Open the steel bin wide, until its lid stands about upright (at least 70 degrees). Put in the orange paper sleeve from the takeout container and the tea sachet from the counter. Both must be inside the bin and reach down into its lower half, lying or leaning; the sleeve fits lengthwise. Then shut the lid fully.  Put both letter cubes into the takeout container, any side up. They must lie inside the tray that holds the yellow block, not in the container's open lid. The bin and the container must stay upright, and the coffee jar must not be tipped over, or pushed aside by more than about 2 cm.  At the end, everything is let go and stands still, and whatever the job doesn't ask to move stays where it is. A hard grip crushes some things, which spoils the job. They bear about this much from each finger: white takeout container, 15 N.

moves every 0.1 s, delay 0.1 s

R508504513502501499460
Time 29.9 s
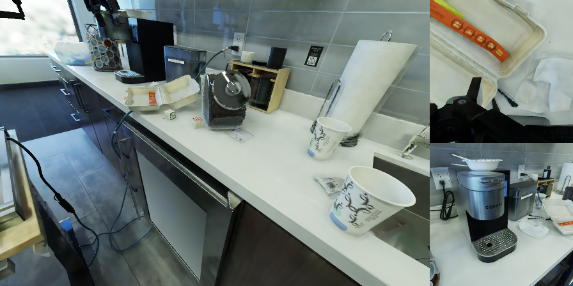C534 R407508429517597518416505554087e326427322

R515508525504501497460
R516509528505501497460
R520511534505502497460
R523511539506502497460
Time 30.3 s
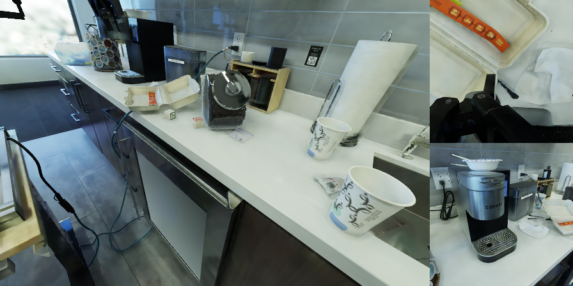C534 R410510434519596522416504554062e328427324

R527510545507503496460
R524507538505502496460
R525508539505503496460
R527508541506503496469
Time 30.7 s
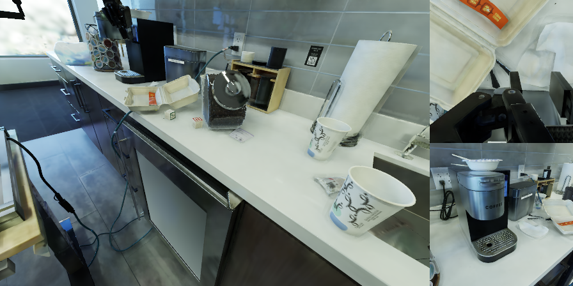C534 R416514443522593528417503556026e334426331

R530508545507503495479
R526507538505502496488
R527508539505502496500
R529508541506502496500
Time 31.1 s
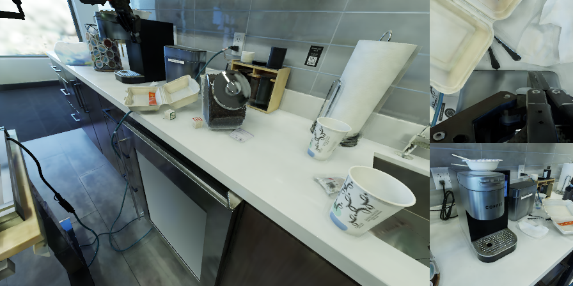C534 R422517453526591533418503557000e340426339

R531508545507503495500
R527507538506502496500
R527509540506502496500
R528509542506502496500
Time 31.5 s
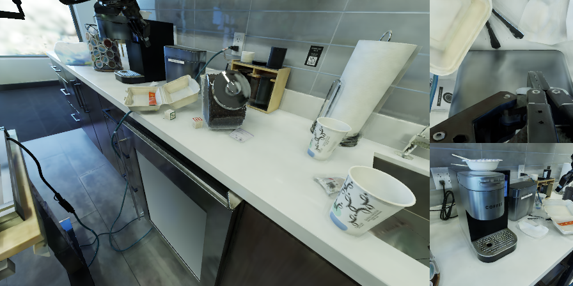C534 R428520463530588538419502559000e347428347

R530508544507502495500
R526507539506502496500
R524507537506502497500
R522505533505502497500
